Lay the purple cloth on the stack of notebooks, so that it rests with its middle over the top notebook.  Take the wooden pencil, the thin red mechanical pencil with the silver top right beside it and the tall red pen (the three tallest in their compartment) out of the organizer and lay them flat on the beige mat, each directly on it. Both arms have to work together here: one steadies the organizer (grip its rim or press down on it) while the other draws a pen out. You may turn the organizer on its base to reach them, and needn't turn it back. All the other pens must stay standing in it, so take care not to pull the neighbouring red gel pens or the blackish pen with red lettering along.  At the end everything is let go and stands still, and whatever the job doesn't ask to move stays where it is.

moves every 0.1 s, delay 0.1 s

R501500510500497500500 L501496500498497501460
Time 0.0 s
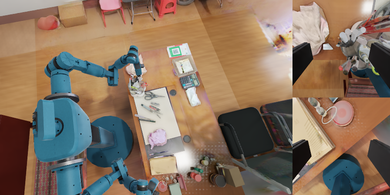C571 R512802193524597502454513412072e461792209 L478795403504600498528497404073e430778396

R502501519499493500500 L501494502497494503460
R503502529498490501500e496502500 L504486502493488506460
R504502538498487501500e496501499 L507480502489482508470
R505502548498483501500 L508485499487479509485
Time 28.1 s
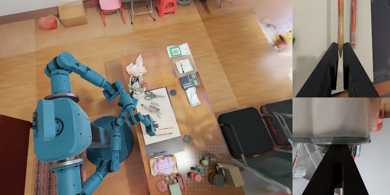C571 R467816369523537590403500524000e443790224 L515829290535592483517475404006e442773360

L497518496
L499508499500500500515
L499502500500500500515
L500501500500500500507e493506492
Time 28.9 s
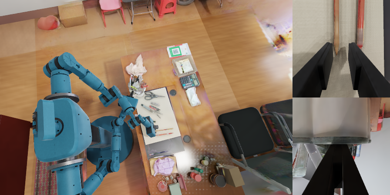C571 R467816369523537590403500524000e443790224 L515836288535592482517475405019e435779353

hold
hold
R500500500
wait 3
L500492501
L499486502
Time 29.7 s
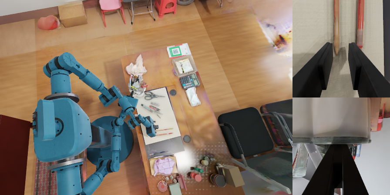C571 R467816368523537590403500524000e443790224 L515835288535592482517475405019e436779353

L498471509498497501500
L497459516496493503500e504496504
L497462527491484508500e503498509
L495470538487477513500
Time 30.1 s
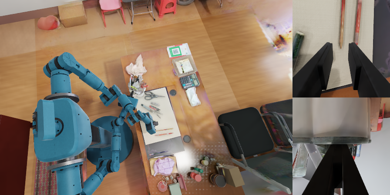C571 R467816368523537590403500524000e443790224 L513822294532593481527472408019e436778356

L496474543486475514500
L495475542485474514500
L495476542485474513500e503498533
L495475542485474514500e504496538
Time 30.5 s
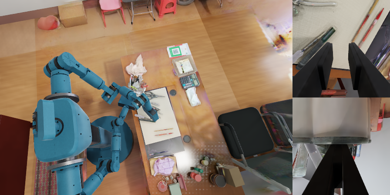C571 R467816368523537590403500524000e443790224 L510811311521593470566464434019e436779362

L495475545486475514500
L496475543486475513500
L496476543486475513500
L495475542485474514500e498498526
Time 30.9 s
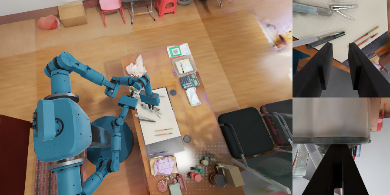C571 R467816368523537590403500524000e443790224 L507800330516589456592470473019e436778373

L495476543485474514500e498497529
L495478546486475514500
L496483544487476513500
L497489544488477512500
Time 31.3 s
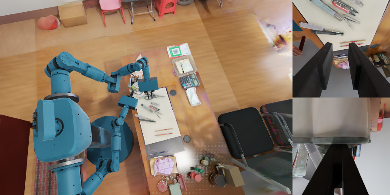C571 R467816368523537590403500524000e443790224 L504791349517581443598491516019e435778382

L497496543489480510500
L497500542490482509500
L498501530493487507500
L499501518495492504500
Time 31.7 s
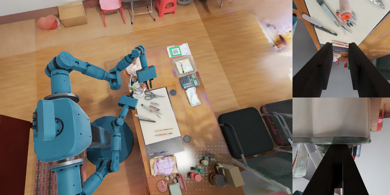C571 R467816368523537590403500524000e443790224 L502789367523574437589510544019e432778388

L499500508498496502500
L500500502
hold
hold
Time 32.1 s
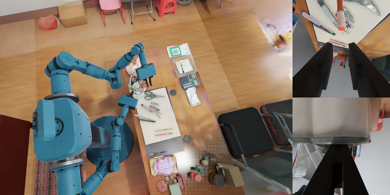C571 R467816368523537590403500524000e443790224 L502789370525572435586514549019e431778389

hold
L500506501498498502500
L499513502496495504500
L497515503498496503500
L495516504
L495514503
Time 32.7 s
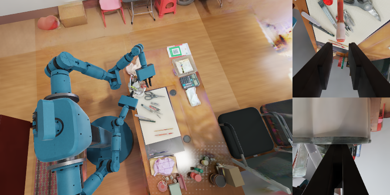C571 R467816368523537590403500524000e443790224 L501794371525571434584518552019e429780389

L496512503
L497507502
L498503501
L500501500499500500481
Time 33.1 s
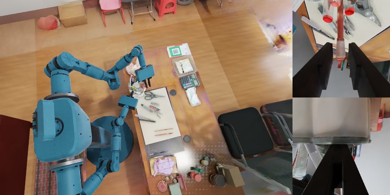C571 R467816368523537590403500524000e443790224 L500798372525571434583519552019e427782389

L500501500499500500481
L500500501500500500492
L500500500500500500492
L500500500500500500492
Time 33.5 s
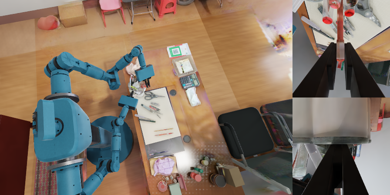C571 R467816368523537590403500524000e443790224 L500798372525571434583519552009e427782389

hold
L502496499
L503493498
L504490497
L505486497
L507480495
L510475494
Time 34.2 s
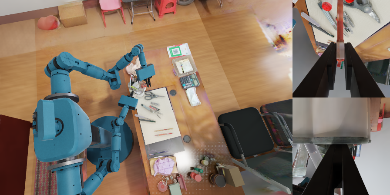C571 R467816368523537590403500524000e443790224 L502793371525571434583520553009e430780389

L509480495
L506486497
L502493498
L501498500
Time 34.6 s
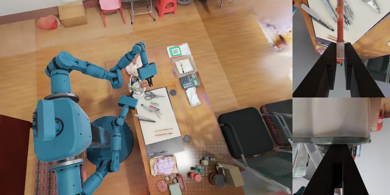C571 R467816368523537590403500524000e443790224 L505786370525571434583519552009e434776388

hold
hold
L502493498
L505486496
L512470492
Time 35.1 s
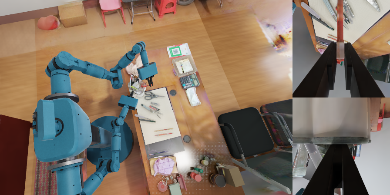C571 R467816368523537590403500524000e443790224 L505784369525571434583519553009e436774388

L517456488
L515462469505508495492
L510475451509515491492
L504495444512520488492
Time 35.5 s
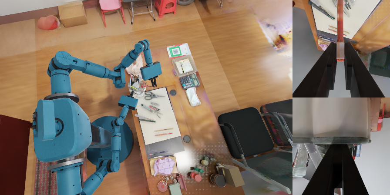C571 R467816368523537590403500524000e443790224 L511769359523573436588513546009e444764385

L499512443514524486492
L497523451515526486492e498507496
L497529461516526486492e497507506
L497534469516525486492
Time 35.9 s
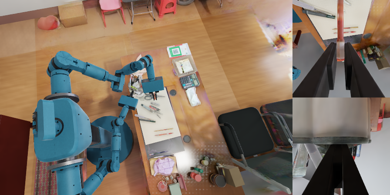C571 R467816368523537590403500524000e443790224 L512774336518582446598486511009e446764378

L497535472515525486492
L497536474515525486492
L498536474515525486492e498504506
L498536474516525486492e499502506
